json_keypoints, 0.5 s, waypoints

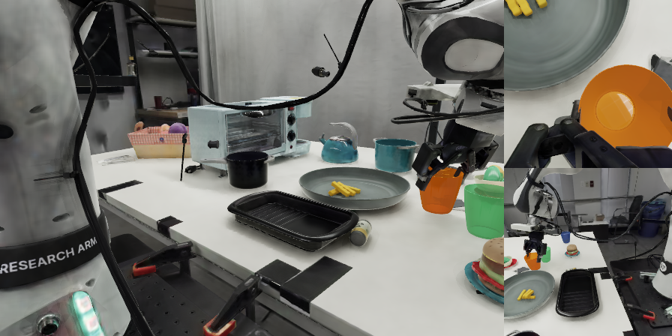R 623 -204 63, 22 36 -91, 85 -53 0, 77. Camera -60 -392 279, 66 70 -26, 72 -69 -4
{"arm": {"points": [595.8, -247.0, 171.2, 581.4, -177.8, 62.7, 663.7, -229.7, 62.3]}}

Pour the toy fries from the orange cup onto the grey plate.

{"arm": {"points": [597.2, -249.8, 161.8, 600.2, -191.3, 53.2, 648.4, -222.8, 52.8]}}
